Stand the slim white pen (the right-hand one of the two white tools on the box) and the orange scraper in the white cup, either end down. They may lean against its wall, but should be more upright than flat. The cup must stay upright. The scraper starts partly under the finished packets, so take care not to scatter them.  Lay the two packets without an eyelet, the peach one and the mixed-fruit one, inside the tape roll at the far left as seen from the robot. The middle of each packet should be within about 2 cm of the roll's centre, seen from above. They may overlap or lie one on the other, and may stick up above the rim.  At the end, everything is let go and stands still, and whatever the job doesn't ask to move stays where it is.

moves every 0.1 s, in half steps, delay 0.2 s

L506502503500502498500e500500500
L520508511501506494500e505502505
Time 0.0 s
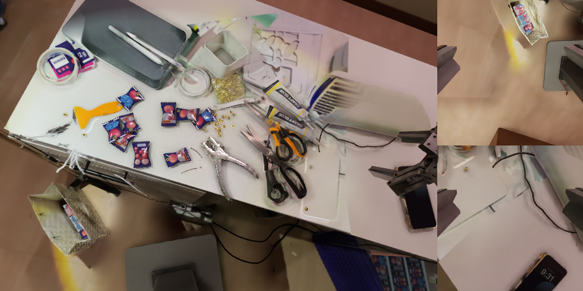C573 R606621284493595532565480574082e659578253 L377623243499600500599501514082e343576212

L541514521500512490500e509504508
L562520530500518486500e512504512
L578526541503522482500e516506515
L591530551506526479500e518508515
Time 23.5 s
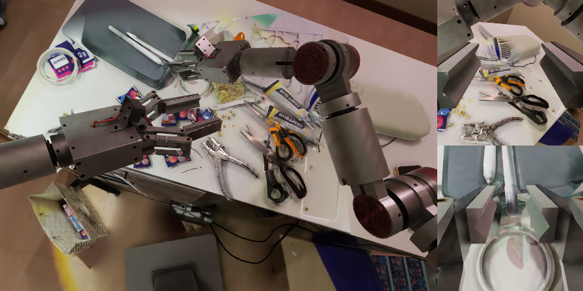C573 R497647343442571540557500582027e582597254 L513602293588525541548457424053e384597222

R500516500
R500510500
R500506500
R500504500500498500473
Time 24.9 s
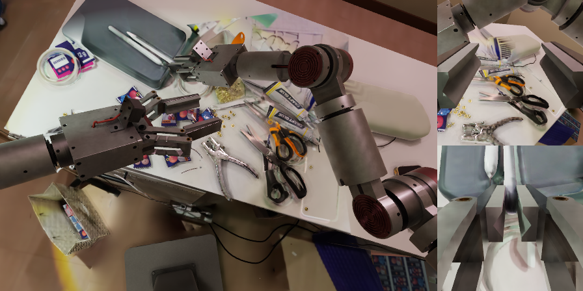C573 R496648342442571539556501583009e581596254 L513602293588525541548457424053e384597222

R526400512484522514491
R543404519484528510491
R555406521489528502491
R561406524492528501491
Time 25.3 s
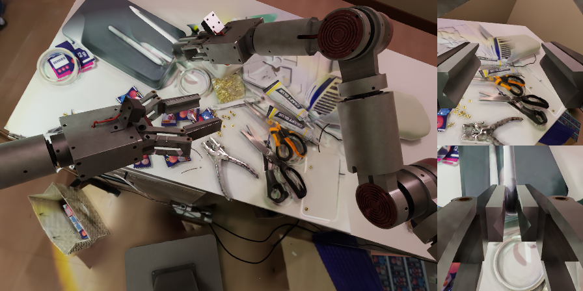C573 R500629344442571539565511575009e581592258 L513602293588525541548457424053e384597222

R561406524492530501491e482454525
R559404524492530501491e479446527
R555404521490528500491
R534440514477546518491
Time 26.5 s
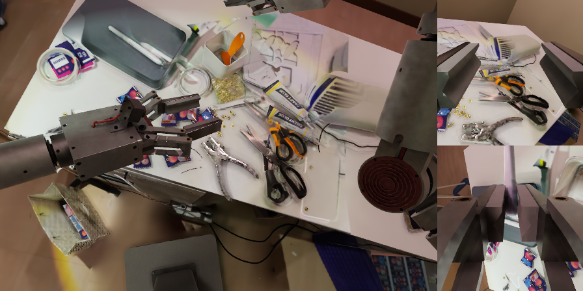C573 R519601351456576548564564457009e570575262 L513602293588525541548457424053e384597222

R496498497460568544491
R494498497460566544491e492496497
R496500497460566544491e498498500
R502500500461566542491
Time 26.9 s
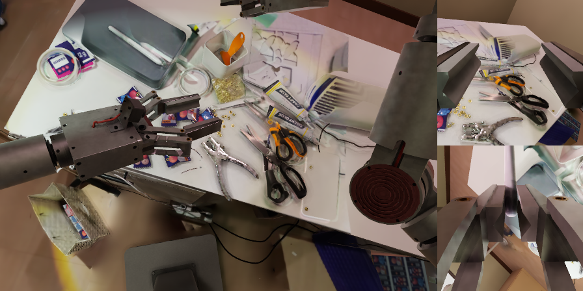C573 R518601351456576548508557418009e565574259 L513602293588525541548457424053e384597222

R500500500458568544491
R496498499460568544491
R496498499460568544491e498502498
R496500497478536523491e508506503
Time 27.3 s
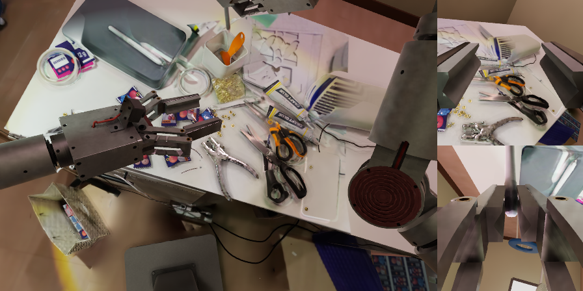C573 R519601351456576547449522417009e563572258 L513602293588525541548457424053e384597222

R502502500497506504491
hold
hold
hold
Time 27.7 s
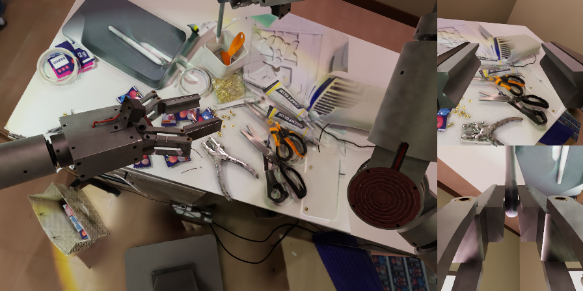C573 R518600351456576548429503430009e562572258 L513602293588525541548457424053e384597222

hold
R502506498505492495491
R501514496508484489491
R501518496506488491491
R502518498505494497491e525526506
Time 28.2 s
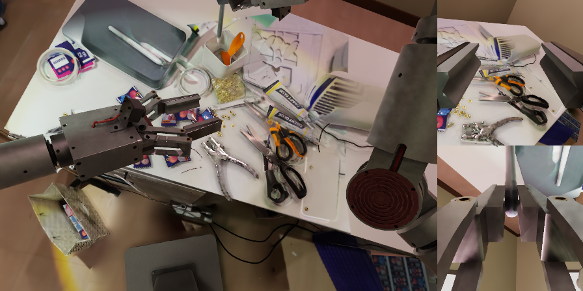C573 R518601350455575548432507427009e563573258 L513602293588525541548457424053e384597222

R502522498e528532505
R506532501
R502532500
R500532498
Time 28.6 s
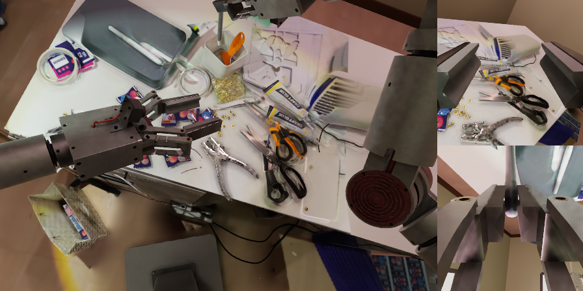C573 R518605350455575548436510424009e566578258 L513602293588525541548457424053e384597222

R500530498e518522499
R500530498e522522502
R504528503
R502528500
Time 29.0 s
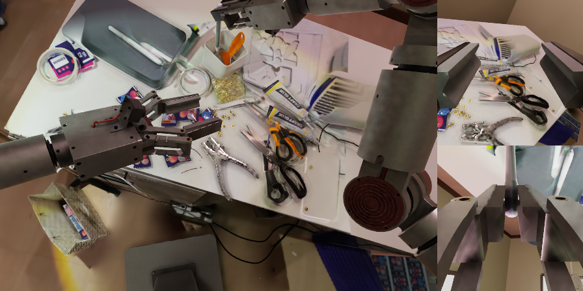C573 R518610350455575548436510424009e568582257 L513602293588525541548457424053e384597222

R502528500
R500530498
R500530498
R500528500e516516499
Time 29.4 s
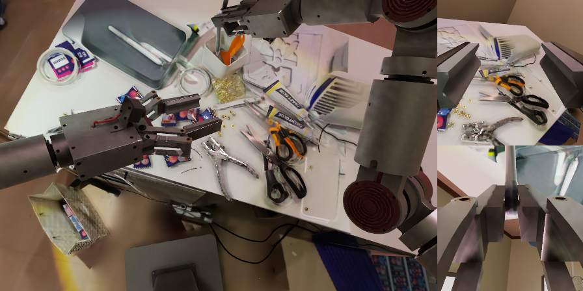C573 R518616350455575549435511425009e570585256 L513602293588525541548457424053e384597222

R500526500e518516501
R504520501
R502516500
R500508500500500500517
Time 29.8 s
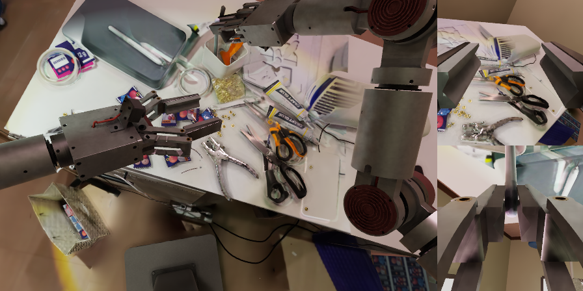C573 R518621350455575548436511424009e572588255 L513602293588525541548457424053e384597222

R500504500500500500517
R500500500500500500514
hold
hold
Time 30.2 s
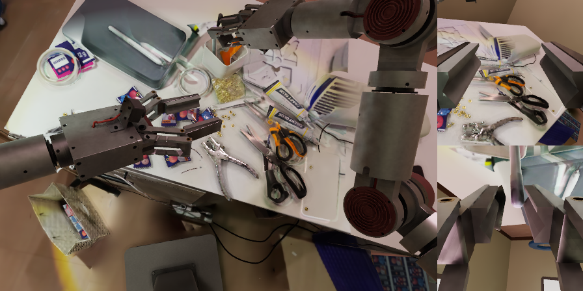C573 R518623350455575548436511424024e573589255 L513602293588525541548457424053e384597222

hold
hold
R507488493500500500515
R512478486500500500515
R530450468500500500510
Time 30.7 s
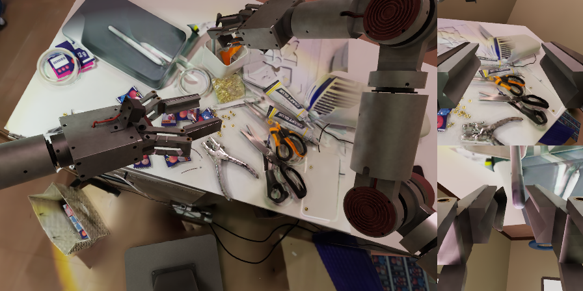C573 R518622350455575548436510424027e573589255 L513602293588525541548457424053e384597222

R542428452
R560422453
R574426459e526490529
R548458480e523494522
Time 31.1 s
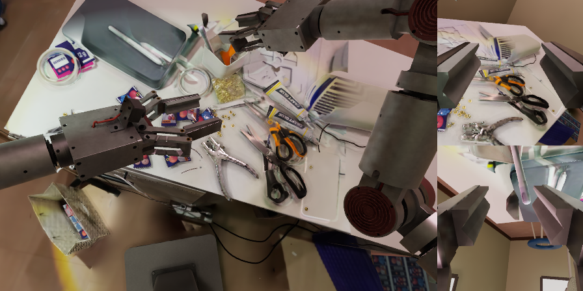C573 R526612342456576548436510424038e574589255 L513602293588525541548457424053e384597222

R517486497
hold
hold
hold
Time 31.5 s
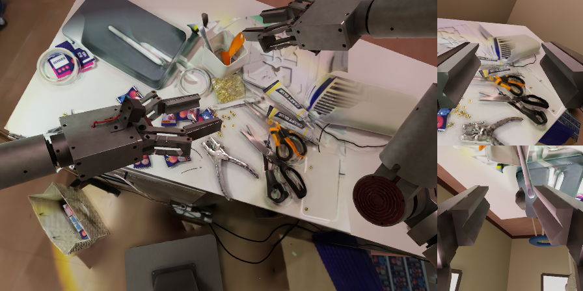C573 R534604339456575549435511424038e577588258 L513602293588525541548457424053e384597222

L500508500500500502500e502500500
L500528498499498508500e509506495
L499556496499496516500e520516487
L497580491498494522500e530526477
L491596490496490526500e539532470
L483604491495484530500e547534463
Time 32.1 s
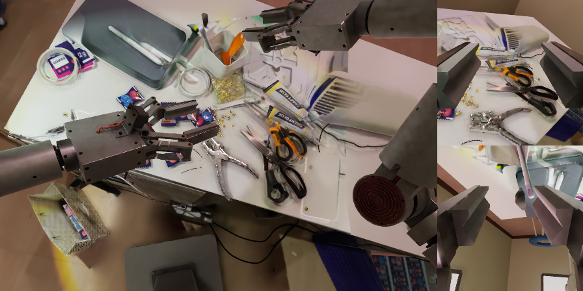C573 R534604339456575549435511424038e577588258 L512610293584533543553461425053e386599220

L473608493496480534500e552536456
L461604493496478534500e555534450
L449594492494474534500e555532446
L437582490495472532500e556528444
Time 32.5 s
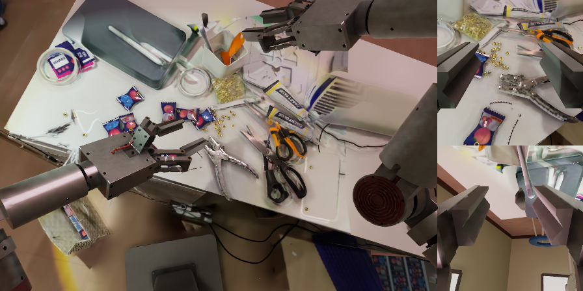C573 R534604339456575548435511424038e577588258 L507631292569552551570474433053e395606212

L431566487495470528500e552524444
L428556484494468525500e549518447
L432542483494472523500e544512453
L442528480497476518500e537508461
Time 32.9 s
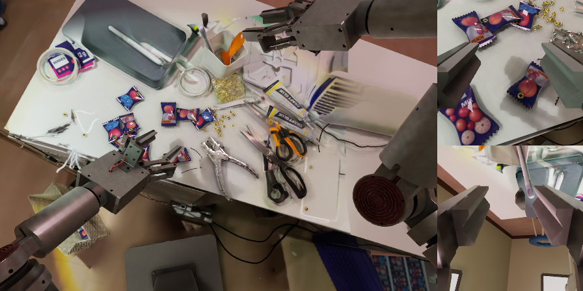C573 R534604339456575548435511424038e577588258 L493647291543566562587489451053e406611201

L456518483498480512500e525506470
L474512488499490508500e517502483
L491504494e507500493
hold
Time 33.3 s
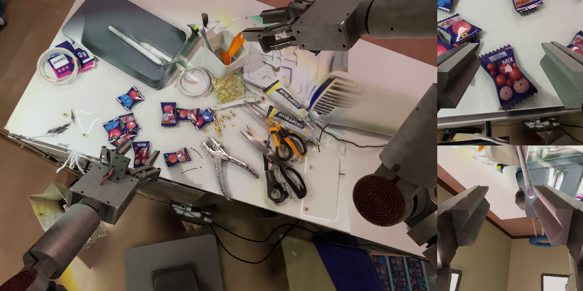C573 R534604339456575548435511424038e577588258 L481653288524571566594499466053e412613194

hold
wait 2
L500504500500488500500
L498508500500478500500
L504506499500478500500e521488520
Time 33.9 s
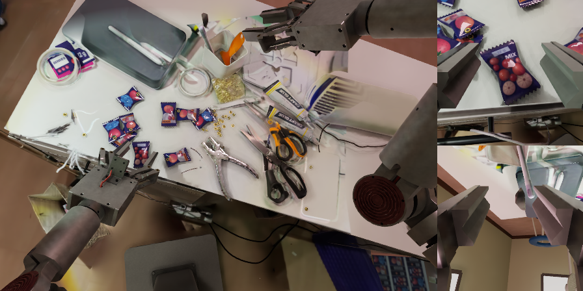C573 R534604339456575548435511424038e577588258 L480653288522572566595500469053e413613194

L504504499500486500500e503488533
L499500506502490502500
L497504504500486502500
L502504500500484500500
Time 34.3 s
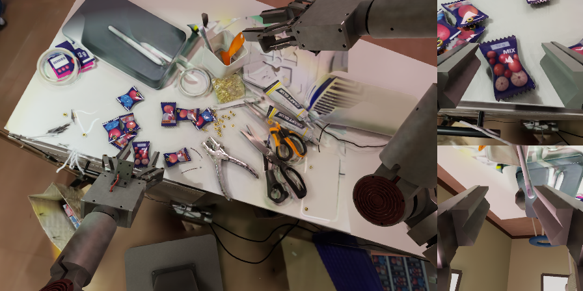C573 R534604339456575548435511424038e577588258 L481655288513572568598499482053e417611196

L504502501500484500500e511484530
L502502500500488500500e502482539
L499498508
L497502504
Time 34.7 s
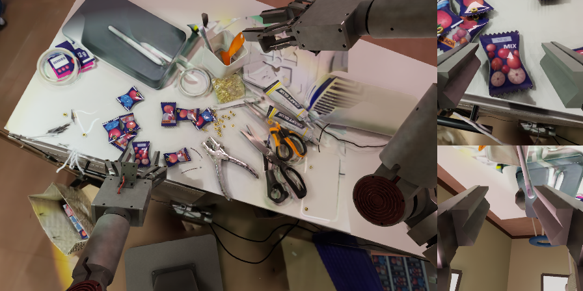C573 R534604339456575548435511424038e577588258 L481656287506573569600498493053e421609198

L500504500
L500506500e483490532
L500506500e479486539
L495500507
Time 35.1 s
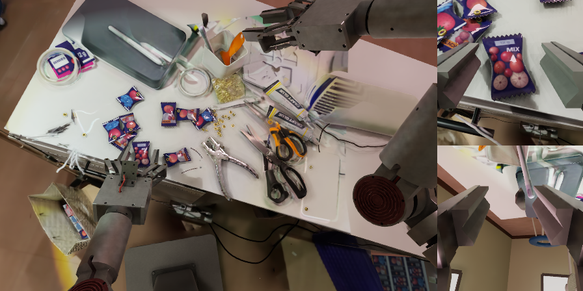C573 R534604339456575548435511424038e577588258 L481657288505572569600499495053e420608201

L497502506
L500504502
L500504500e490490525
Le487486530
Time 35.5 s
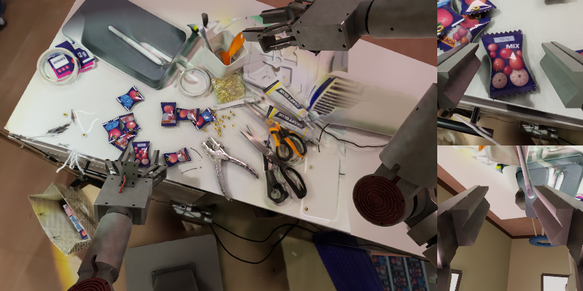C573 R534604339456575548435511424038e577588258 L481658288504572569600499494053e418607206

L495498505
L497498504
hold
hold
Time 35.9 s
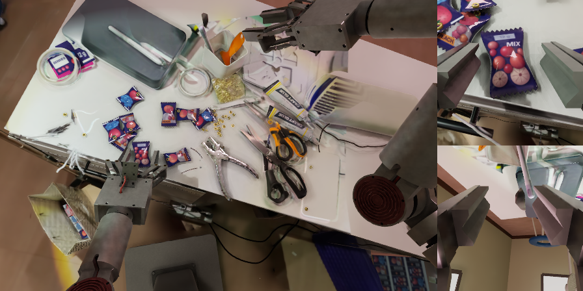C573 R534604339456575548435511424038e577588258 L480659288504572569600499494053e416605209

L500502500
L500504500
L500504500
L500504500e493490519
L500506500e492488523
L497504504
L498504502
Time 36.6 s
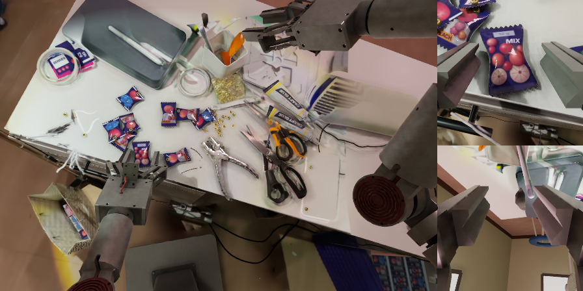C573 R534604339456575548435511424038e577588258 L481659288504572569600499495053e415604211

L500500500
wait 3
L498496498500500500495
L499492494500500500495
L499494496500500502495
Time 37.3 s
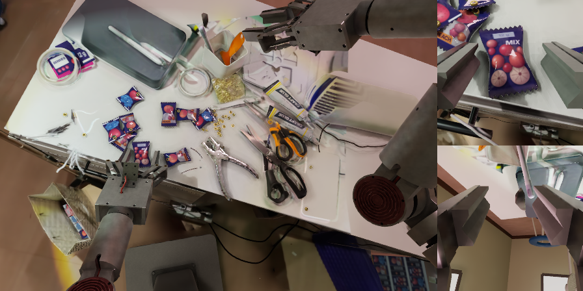C573 R534604339456575548435511424038e577588258 L481659288504572569600499494054e415604212

L500498500500500502495e499494508
L502500500500500500495
L500498502500500500495
L500500500500500500495
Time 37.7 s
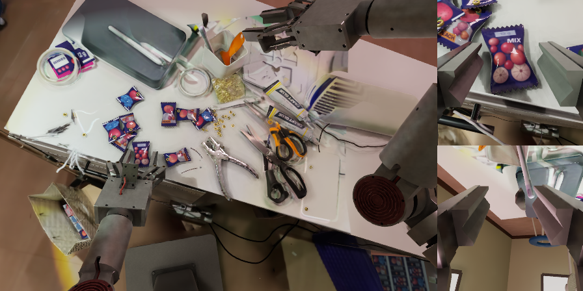C573 R534604339456575548435511424038e577588258 L480659287504573569600500495048e415603213

L500500500500500500495
L500500500500500500495
L500500500500500500495
L500500500500500500495
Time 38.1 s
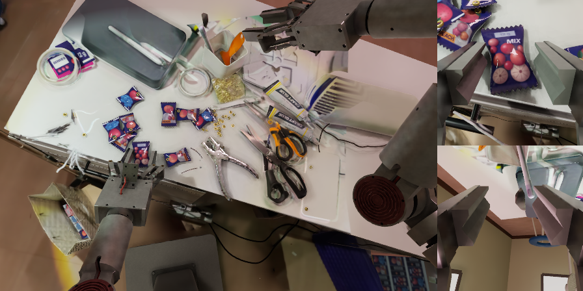C573 R534604339456575548435511424038e577588258 L480659287504573569600500495042e415603213

L500500500500500500495
L500500500500500500495
L500500500500500500495
L500500500500500500495
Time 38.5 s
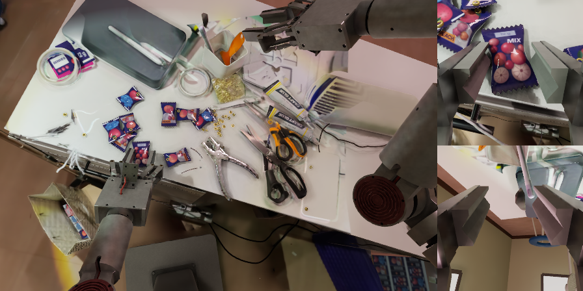C573 R534604339456575548435511424039e577588258 L480659287504573569600500495036e415603213

L500500500500500500495
L500500500500500500495
L500500500500500500495
L500500500500500500495
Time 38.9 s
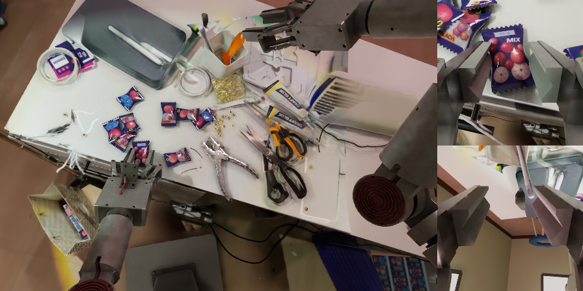C573 R534604339456575548435511424038e577588258 L480659287504573569600500495032e415603213

L500500500500500500508
hold
hold
hold
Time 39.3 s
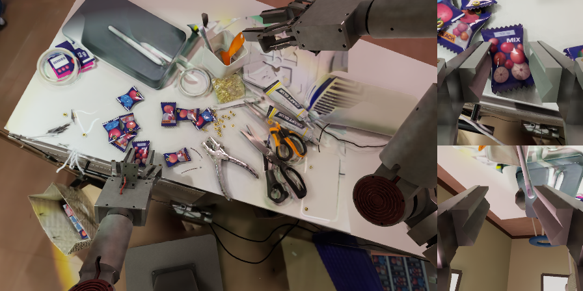C573 R534604339456575548435511424038e577588258 L480659287504573569600500495032e415603213

L500490500
L500480500
L493446507
L488416514
L470404534e481462554
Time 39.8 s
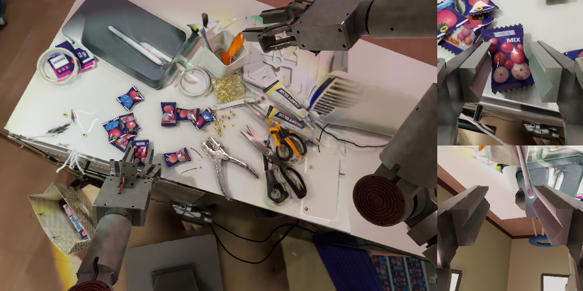C573 R534604339456575548435511424038e577588258 L480655287504573569600500495032e415602215

L456404547e468456562
L466442537
L490480514
hold
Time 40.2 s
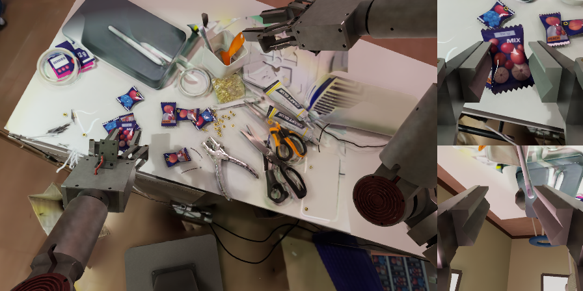C573 R534604339456575548435511424038e577588258 L474638293504573569600500494032e412596223

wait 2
L494500513500498500500e498500500
L474502548502492498500e493498503
L447504591504484499500e489496508
L415508622504476499500e488492512
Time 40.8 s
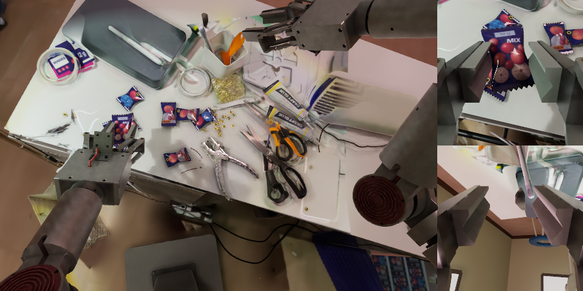C573 R534604339456575548435511424038e577588258 L472637297503572569600500496032e411595224

L391512632502472498500e488490514
L372520627500474500500e486490514
L366528612500476500500e486492512
L374534587498478500500e488492510
